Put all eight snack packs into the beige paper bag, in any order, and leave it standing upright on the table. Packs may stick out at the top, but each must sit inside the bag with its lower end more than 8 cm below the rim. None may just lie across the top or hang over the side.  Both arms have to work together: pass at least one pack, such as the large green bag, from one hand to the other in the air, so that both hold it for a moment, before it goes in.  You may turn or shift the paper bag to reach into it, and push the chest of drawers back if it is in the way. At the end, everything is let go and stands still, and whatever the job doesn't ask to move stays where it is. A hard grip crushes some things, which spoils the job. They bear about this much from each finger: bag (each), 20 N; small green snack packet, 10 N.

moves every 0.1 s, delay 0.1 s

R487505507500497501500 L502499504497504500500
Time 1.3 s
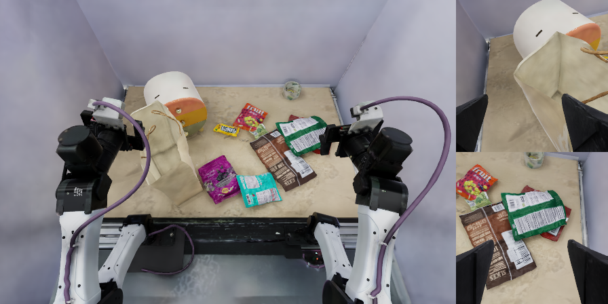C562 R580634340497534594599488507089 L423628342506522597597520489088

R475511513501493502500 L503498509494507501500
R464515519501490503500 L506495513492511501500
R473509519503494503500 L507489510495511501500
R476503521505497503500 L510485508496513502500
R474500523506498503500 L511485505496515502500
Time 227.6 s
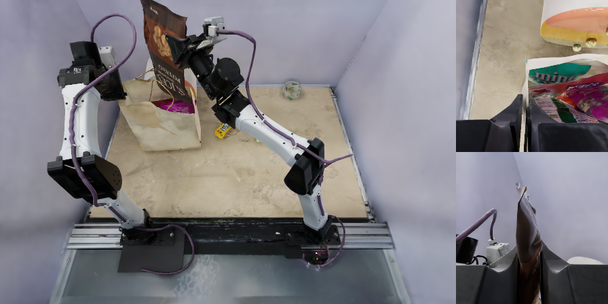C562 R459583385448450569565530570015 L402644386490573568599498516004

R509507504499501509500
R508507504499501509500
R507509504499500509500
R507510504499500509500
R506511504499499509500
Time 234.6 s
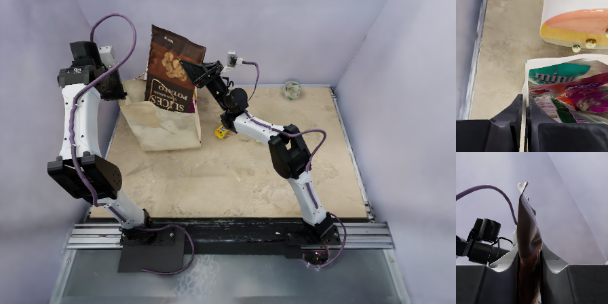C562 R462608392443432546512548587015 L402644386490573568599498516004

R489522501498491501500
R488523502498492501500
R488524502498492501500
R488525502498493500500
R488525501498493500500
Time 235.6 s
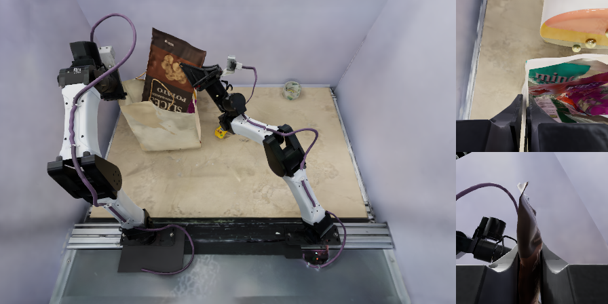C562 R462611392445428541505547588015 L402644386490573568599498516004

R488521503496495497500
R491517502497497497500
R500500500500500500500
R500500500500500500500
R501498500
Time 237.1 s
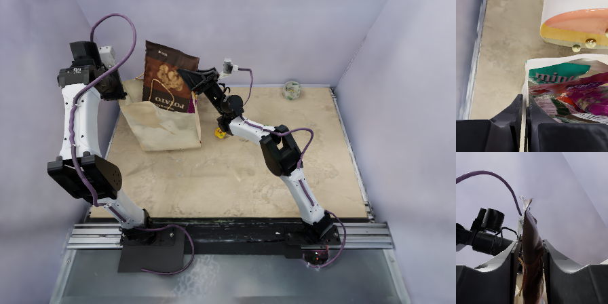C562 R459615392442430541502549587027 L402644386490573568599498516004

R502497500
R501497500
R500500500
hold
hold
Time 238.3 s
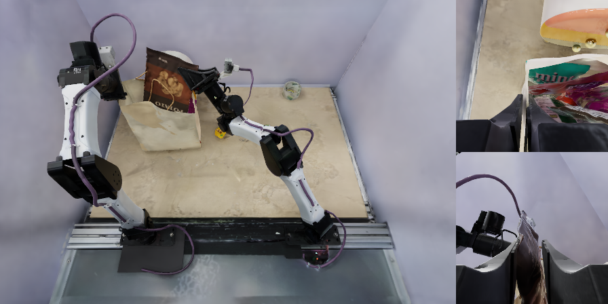C562 R460614392443429541502549587033 L402644386490573568599498516004

R528498503499499498540
R536497504499498498540
R546491503500499497523
R550477495502499498518
R551471489503498498507
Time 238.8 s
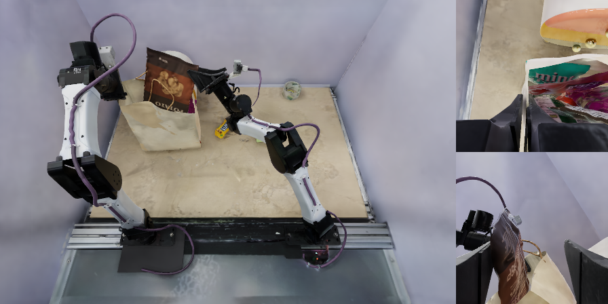C562 R471621399441434546506553584087 L402644386490573568599498516004

R536472485504497499500
R532485487501500493500
R530502490497502487500
R528519493492505480500
R525522494491507476500
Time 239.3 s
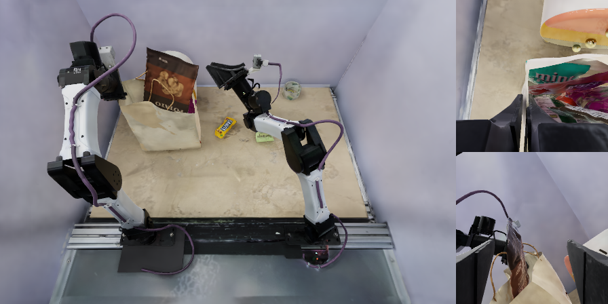C562 R485619398438439549512555583087 L402644386490573568599498516004

R523526495491509474500
R518534494490509473500
R516542493489509472500
R516549494488509472500
R520552494487510471500
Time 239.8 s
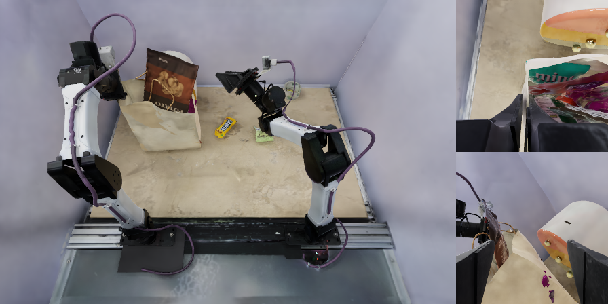C562 R493628398431464563537558573087 L402644386490573568599498516004

R523552493487511472500
R525551492487512472500
R528550491487513473500
R531551491488513472500
R533553490487514472500
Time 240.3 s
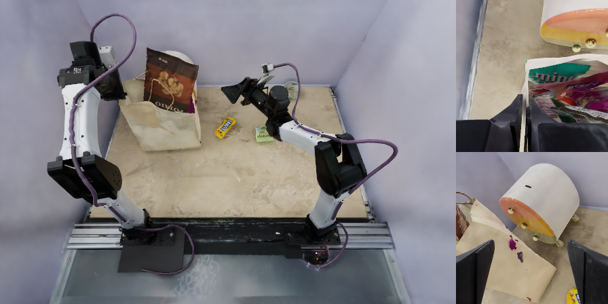C562 R500644397434495575561554558087 L402644386490573568599498516004

R536554490488513471500
R537554488487512471500
R529542488490509478500
R530541487490508478500
R532542485490508477500
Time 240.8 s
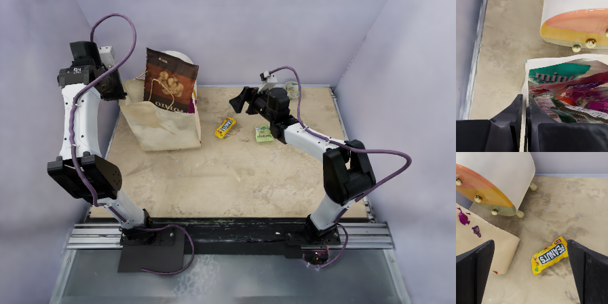C562 R509660396446522581580541543087 L402644386490573568599498516004

R527534486492506481500
R530536484491507479500
R532538484490507478500
R527530485492506481500
R529532484491506480500
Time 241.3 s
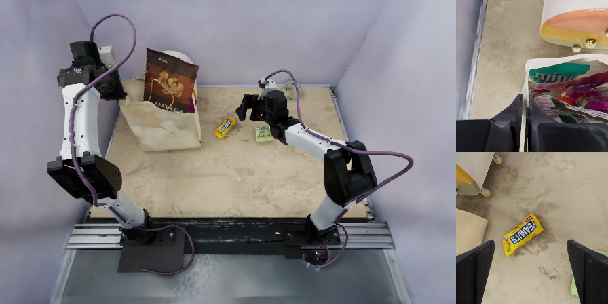C562 R519673393461543581592525531087 L402644386490573568599498517004

R530534484490507478500
R533538483488508475500
R535541483487509473500
R534541484487508473500
R529538486488507475500
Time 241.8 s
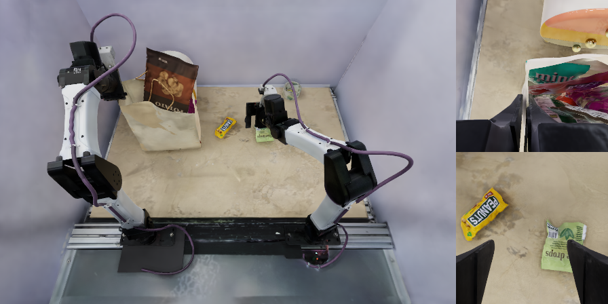C562 R529684390481559578598507519087 L402644386490573568599498517004

R523531488490505478500
R519524489492504481500
R515518491494503485500
R512515492496502487500
R510513493496501489500
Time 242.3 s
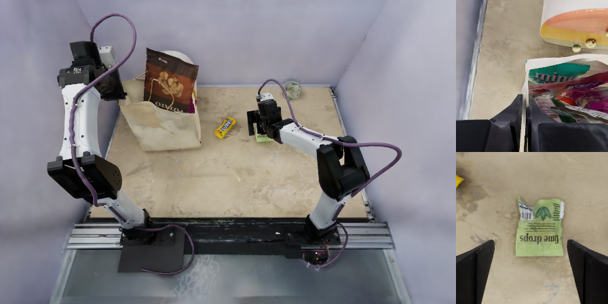C562 R536695387498569572599489513087 L402644386490573568599498517004

R509511493497501490500
R508510493497500491500
R507510494497500491500
R507510493496500491500
R505510493496500492500
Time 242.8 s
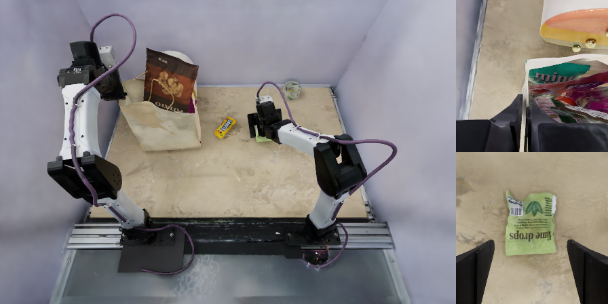C562 R539698386505571570598482511087 L402644386490573568599498517004

R504507494497500494500
R502503495498499495500
R501501496499499496500
R501501496499499496500
R501501496499499496500
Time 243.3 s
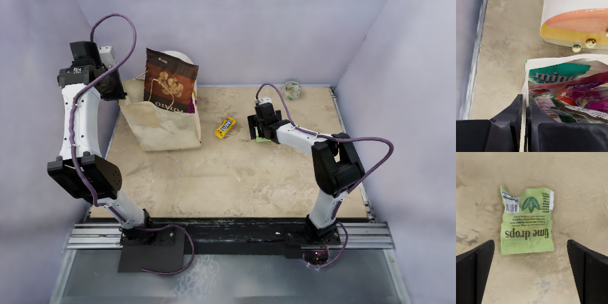C562 R539699386507572569597480511087 L402644386490573568599498517004

R500501496499499497500
R500501497
hold
hold
hold
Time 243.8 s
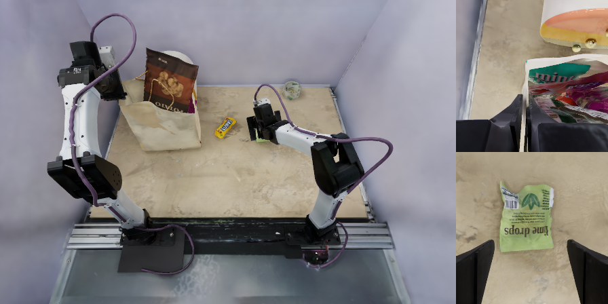C562 R539699385508572569597478512087 L402644386490573568599498517004

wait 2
R497510504500501500500
R495518507500502500500
R494519507
R495519507
R496513508503502503500
R496510510505502503500
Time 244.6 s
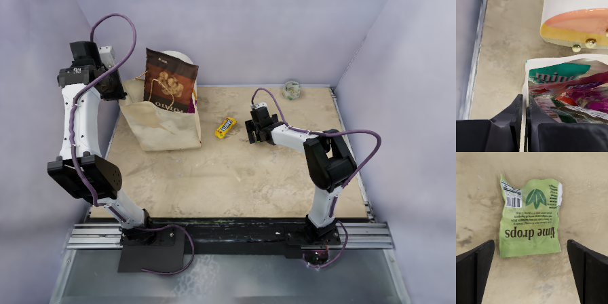C562 R539707386510574567596476513087 L402644386490573568599498517004

R497510508504502503500
R502509505502502505500
R505507502501502508500
R508507501501502510500
R507508499500502510500
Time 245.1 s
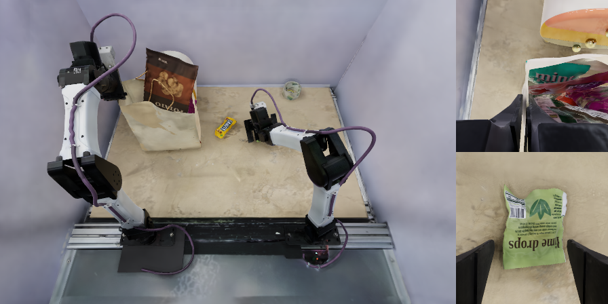C562 R538708388508572569597478512087 L402644386490573568599498517004

R507510497498502516500
R502510497498501522500
R500508497499500520500
R499506494499500515500
R497504492499499510500
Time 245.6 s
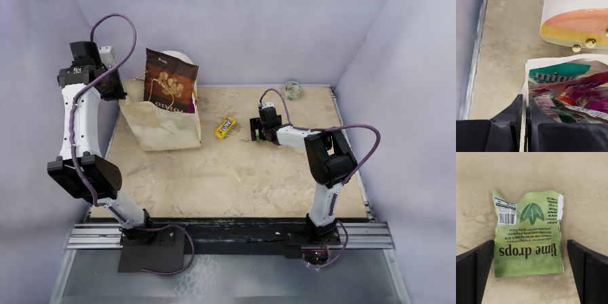C562 R541711390499573568599492510087 L402644386490573568599498517004

R497503491499500507500
R498502491499500506500
R499502491499500505495
R500502492498500504495
R501501495498500503495
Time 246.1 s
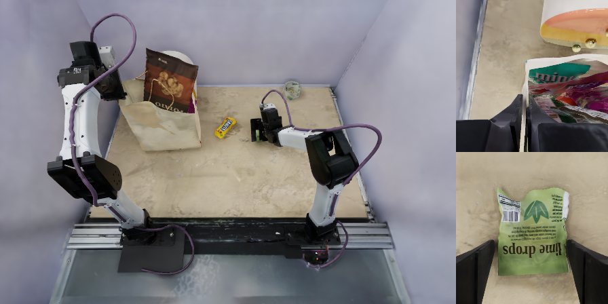C562 R539711388495573568599497511083 L402644386490573568599498517004

R502500498499500501495
R502500498499500500495
R502500498
R501499499500500499507
hold
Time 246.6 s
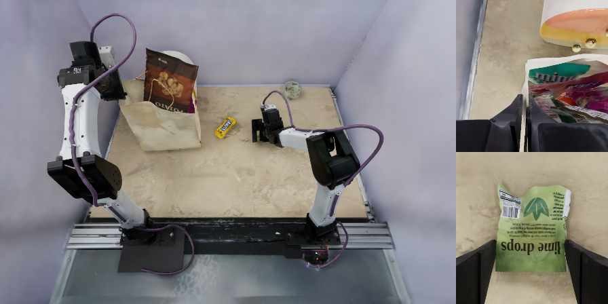C562 R539711387493574567599499511081 L402644386490573568599498517004

hold
hold
hold
hold
hold
R501487501 L500500500500500500525
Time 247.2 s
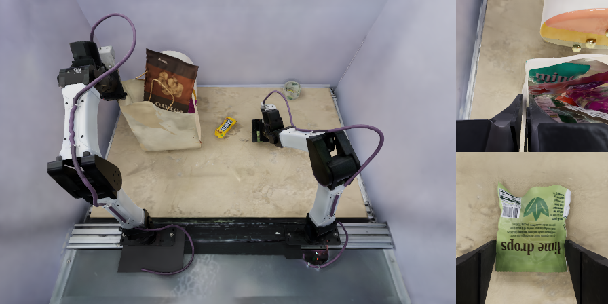C562 R539711387493574567599499511081 L402644386490573568599498517006

R501475501 L500500500500500500525
R500462501 L500500499500500500520
R498451505 L499501499
R489441503503494501500 L498481496
R482436498503488501500 L498462494
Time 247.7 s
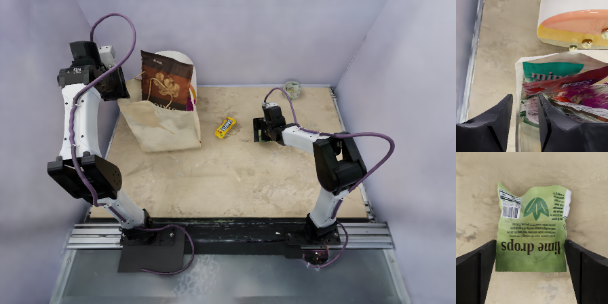C562 R540702385494576565599498511081 L403643386492572569599496516028

R474440485501480500500 L504449489500500498500
R468446476500474500500 L510460484497500495500
R463455471499471500500 L522495478492502487500
R463461470499471500500 L531518477490503482500
R469468477500475500500 L531529480489504481500
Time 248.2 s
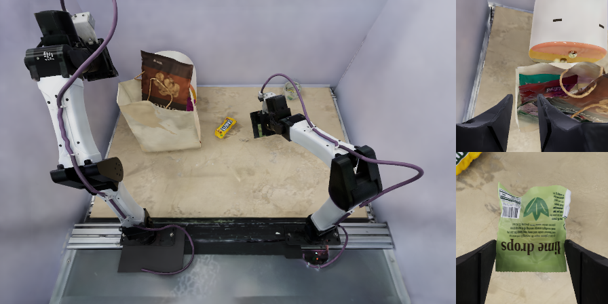C562 R533684376479576562594499533081 L407619383496562578598489514028

R471467478501476500500 L535524479494504481500
R470464477501476501500 L538513480500504481500
R470462479502477501500 L537511482502504482500
R468459477503477502500 L539507484504505482500
R469458475503477502500 L539509486505505481500
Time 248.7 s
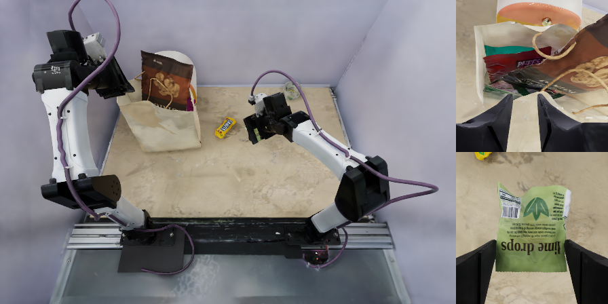C562 R525675366466577554584499555081 L419624374514564576594468510028

R470461474502477502500 L539516486502505481500
R470460473502477502500 L540513483500505481522
R471461473501476502500 L541506483500506481522
R471463472501477502500 L541504482499506481515
R472463470501476503500 L541503479496506481500
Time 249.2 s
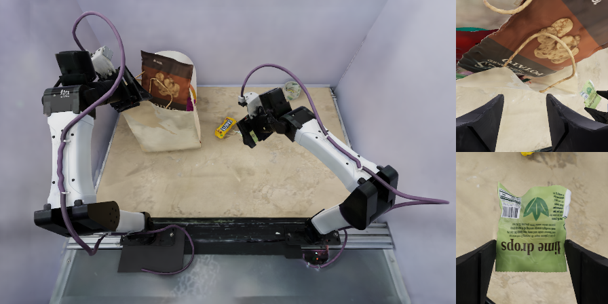C562 R516664356454577544569500573081 L433626365532556577585447504050

R472464468502476503500 L542502477494506481500
R474465468502476503500 L540502478493506481500
R473463467502476504500 L539507476492506480500
R473463465502475504500 L537510474492506479500
R475466468502477504500 L532512477492506481500
